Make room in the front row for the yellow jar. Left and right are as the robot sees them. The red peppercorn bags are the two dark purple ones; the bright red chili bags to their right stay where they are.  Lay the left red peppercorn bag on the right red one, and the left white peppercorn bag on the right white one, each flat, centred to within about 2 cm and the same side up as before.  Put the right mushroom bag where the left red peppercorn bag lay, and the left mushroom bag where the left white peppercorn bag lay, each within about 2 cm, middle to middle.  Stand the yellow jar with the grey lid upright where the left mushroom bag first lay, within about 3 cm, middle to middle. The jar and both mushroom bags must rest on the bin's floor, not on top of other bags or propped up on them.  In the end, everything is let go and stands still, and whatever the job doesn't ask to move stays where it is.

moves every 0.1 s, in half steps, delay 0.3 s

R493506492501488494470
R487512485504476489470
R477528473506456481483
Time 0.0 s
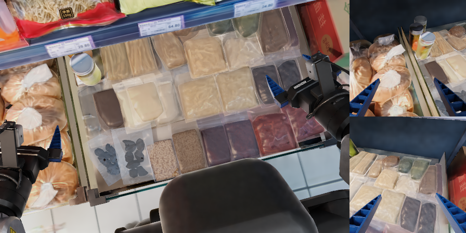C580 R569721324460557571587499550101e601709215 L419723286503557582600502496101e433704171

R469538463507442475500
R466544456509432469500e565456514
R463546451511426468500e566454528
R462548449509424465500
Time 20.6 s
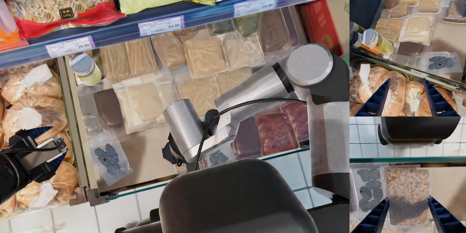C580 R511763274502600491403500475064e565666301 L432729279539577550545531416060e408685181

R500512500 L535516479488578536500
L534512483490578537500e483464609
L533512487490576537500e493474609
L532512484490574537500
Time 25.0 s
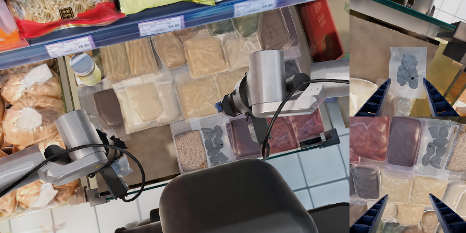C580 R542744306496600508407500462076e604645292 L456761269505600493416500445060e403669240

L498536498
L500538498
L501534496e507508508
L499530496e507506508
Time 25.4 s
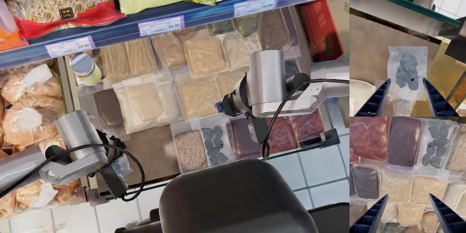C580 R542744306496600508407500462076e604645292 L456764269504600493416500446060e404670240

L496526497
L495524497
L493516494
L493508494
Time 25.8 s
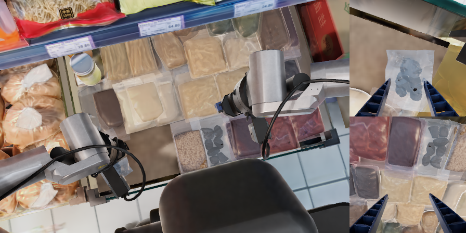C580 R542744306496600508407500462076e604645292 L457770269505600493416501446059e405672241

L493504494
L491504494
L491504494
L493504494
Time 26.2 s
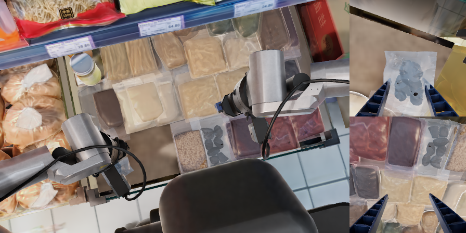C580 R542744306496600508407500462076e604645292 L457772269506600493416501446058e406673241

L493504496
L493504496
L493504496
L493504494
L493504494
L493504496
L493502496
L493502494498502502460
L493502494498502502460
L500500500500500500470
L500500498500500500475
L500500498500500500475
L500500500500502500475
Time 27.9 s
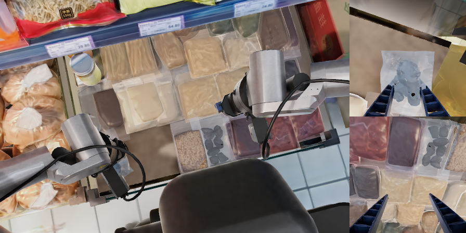C580 R542744306496600508407500462076e604645292 L456772268504600492415499447041e406673241

L592478509503520495490
L611490515503524495490
L610498513503524496490e573512573
L594498512503522496490e572500566
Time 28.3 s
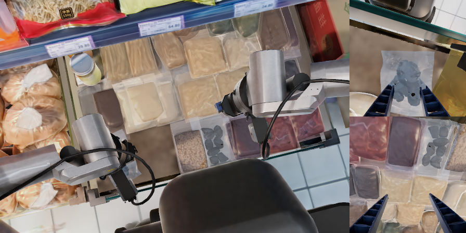C580 R542744306496600508407500462076e604645292 L465766267504600492413500451041e409673245

L569504511502518498490
L551512509502512498490
L535520507502506498490
L527524506e530498521
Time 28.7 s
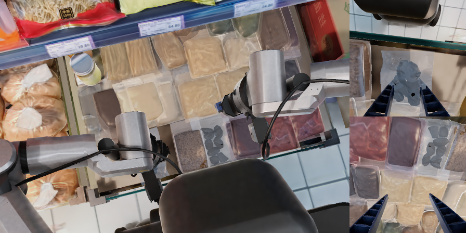C580 R542744306496600508407500462076e604645292 L485766269506600492406503465041e422676257

L518526504e525494519
L511522506
L507512506
L506504501
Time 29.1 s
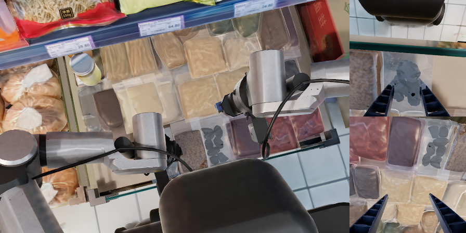C580 R542744306496600508407500462076e604645292 L492771270506600493405504468041e428678261

L504502501
L504500501
L504500501
L504500501
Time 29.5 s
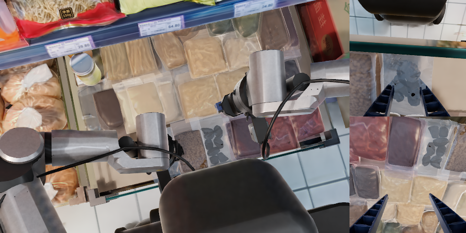C580 R542744306496600508407500462076e604645292 L492773270506600493405503468041e430678262

L504500501
L504500501
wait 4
R500500500500500500514 L502500500500502500518
R500500500500500500514 L502500500500502500518
R500500500500500500507 L502500500500500500514
L496502501
L494502501
L496500499
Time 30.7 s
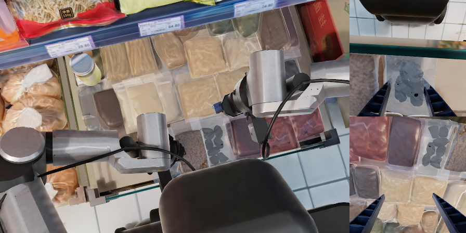C580 R542744306496600508407500462089e604645292 L494773271507600493405504469055e431678263

hold
L496482499
L498464500
L499434504
L495416505
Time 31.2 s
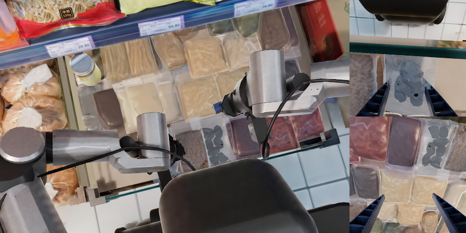C580 R542744306496600508407500462090e604645292 L493772270506600493405503469057e430677263

R483500503502498500500 L458420503e454424494
R464498505505496503500 L426430501e430418473
R428494511514492509500 L396438498
R403492514520490512500 L391440495
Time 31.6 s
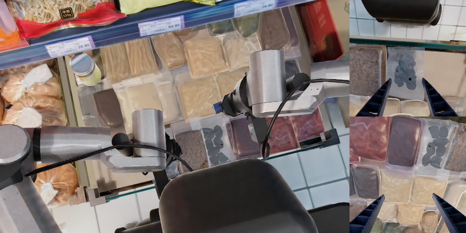C580 R541744306496600508407500462090e603645293 L490760269506600492405503469057e425670262

R381492512520486512500 L387440494
R372492514522484513500 L389442495
R366490517525484516500e417546523 L384446496
R368490515523484515500e417548517 L382450498
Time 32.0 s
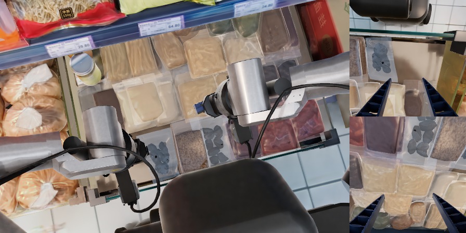C580 R526744308489598518409498458090e594649297 L468748268505600492405503469057e409654250

R369496509521486515500 L378462497502500502500
R370494513523486515500 L376470498502504502500
R370494513523486515500 L380476497500504502500
R370492515524486513500 L384480500500502502500
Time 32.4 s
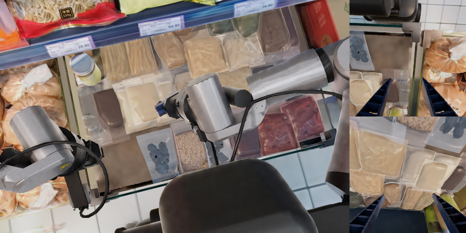C580 R499742312476591533415497448090e577657301 L443738266505600492404503471057e398642229

R375492512522486513500 L404484500502502502500
R381492512522486513500 L421488498502500502500
R404494510518490510500 L447492499
R421496508514492509500 L463494500500500502500
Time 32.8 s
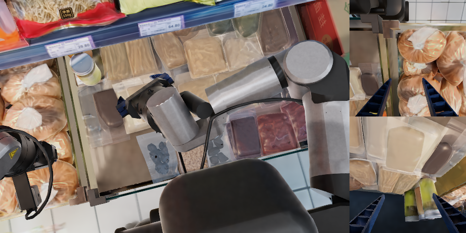C580 R473740316463581545420498440090e560663301 L418733265503600491403501475057e395636215

R443496506511494506500e468520485 L485496501
R462498504507496504500
R482500500 L504498503
R492498498 L504498503
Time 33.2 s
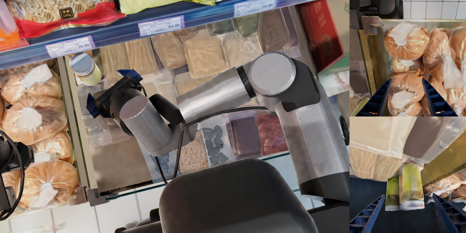C580 R454739318454572552425500434090e547667297 L407732265502600491403499475057e395634211

L504498503
L504498503
hold
hold
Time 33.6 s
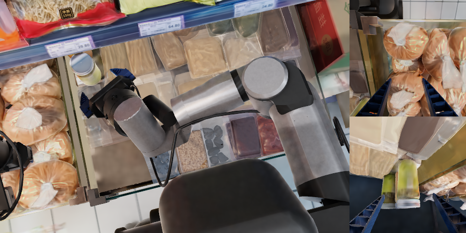C580 R451739318453571553426500433090e545669296 L407732265502600491403499475057e395634211

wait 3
R491506512
R480512526
R472518535
R470520537
R470520537
R470518537
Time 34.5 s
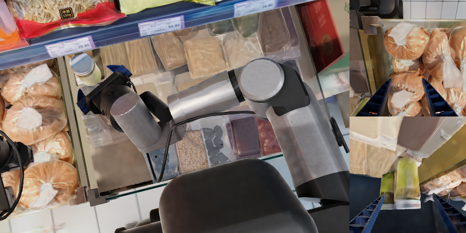C580 R447740322453570553426500433090e543669295 L407732265502600491403499475057e395634211

R475516530
R479510522
R490506510
R497502504
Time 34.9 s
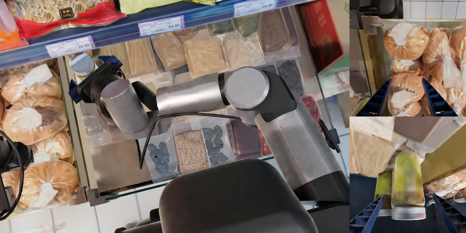C580 R441744329453571553426500433090e537671292 L407732265502600491403500475057e395634211

hold
hold
hold
hold
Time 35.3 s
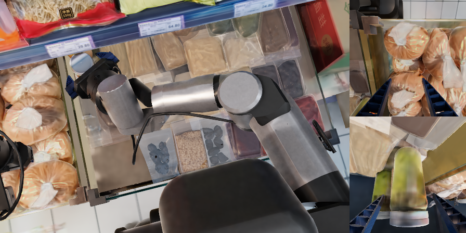C580 R439745332453570553426500433090e535672290 L407732265502600491403500475057e395634211

R500500498498500500460
R500500498500500500460
R498498502500500500460
R500500500500500500468
R500498500500500500468
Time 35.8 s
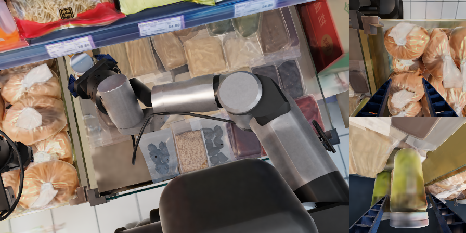C580 R439745331453571553426500433069e535672290 L407732265502600491403500475057e395634211

R500500500500500500468
R509486494
R515470485
R518460465
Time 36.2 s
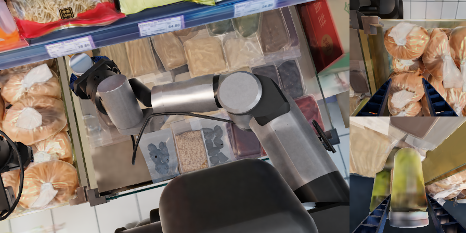C580 R439745331453571552426500433061e535671291 L407732265502600491403500475057e395634211

R521460447
R527466412500492500490
R533468384500486500490
R529484365500458502490
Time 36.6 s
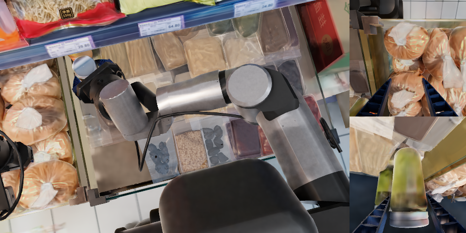C580 R443740326454571553425500434061e539669293 L407732265502600491403500475057e395634211

R524498358500434502490e571500523
R531508361500430500490e568500518
R527508361498430500490
R522512384500438500490
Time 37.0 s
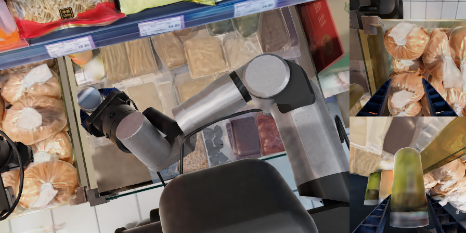C580 R448735302443570542441500419061e546666297 L407732265502600491403500475057e395634211

R518514406500448500490
R511538447500472500490
R507556479500494500490
R504558491
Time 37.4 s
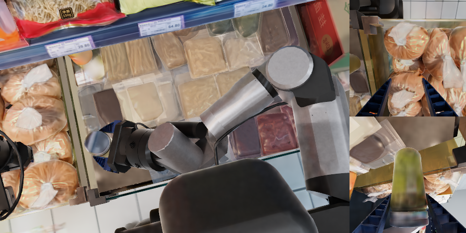C580 R453738275430570510486500401061e556665300 L407732265502600491403500475057e395634211

R502546490e512554484
R501532496e515546487
R501526496
R496512497
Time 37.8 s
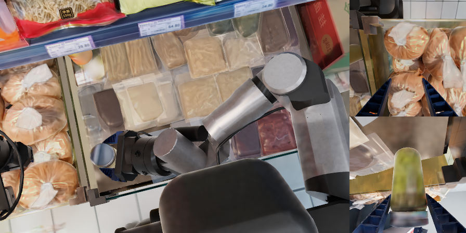C580 R454747271429571505493501400061e557671298 L407732265502600491403500475057e395634211

R497502495
R499498496
hold
hold
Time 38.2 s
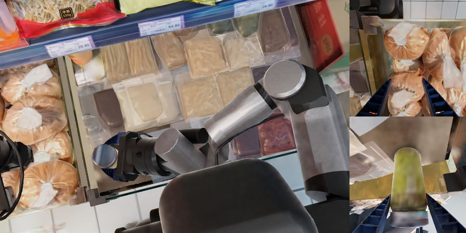C580 R455751271429571506492500400061e559677297 L407732265502600491403500475057e395634211

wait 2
R498500500500498500530
R498500500500498500530
R500500502500500500523
R502502500500500500505
hold
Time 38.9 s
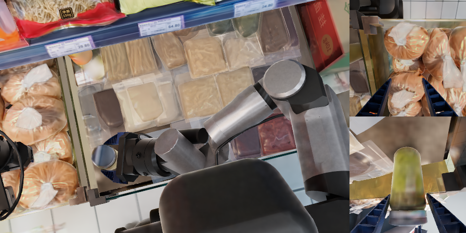C580 R454751270429570505493500400076e558677297 L407732265502600491403500475057e395634211

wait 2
R518488500
R535476497
R558458498
R570444496
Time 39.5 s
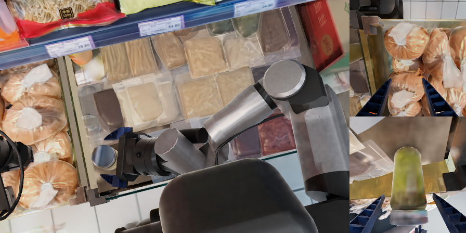C580 R455751270429570505494500400089e560676297 L407732265502600491403500475057e395634211

R570444517e582464509
R564446536e585456504
R551460580
R533468615
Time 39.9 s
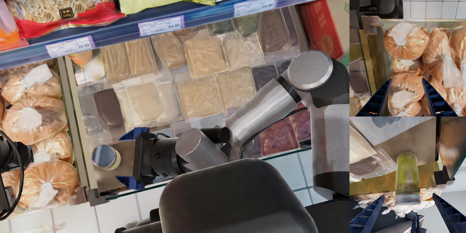C580 R467742270429571504494500400089e570670299 L407732265502600491403500475057e395634211

R525474626
R520478607
R513486572
R509490553
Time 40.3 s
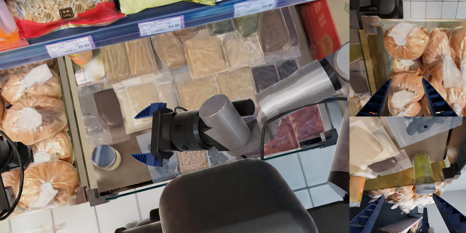C580 R477735285429570503494498400089e584657300 L407732265502600491403500475057e395634211

R505494526e504492499
R501496513e507504497
hold
hold
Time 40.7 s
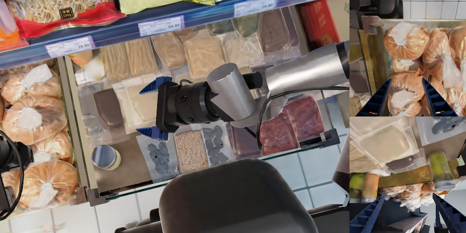C580 R479732298429570504494500400089e585648300 L407732265502600491403500475057e395634211

hold
hold
hold
hold
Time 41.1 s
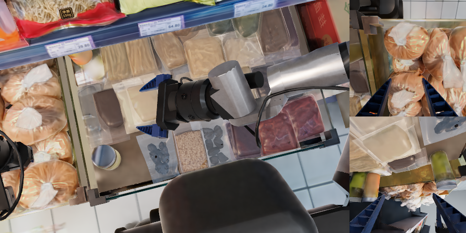C580 R479732299429570504494500400089e586648300 L407732265502600491403500475057e395634211

hold
hold
hold
hold
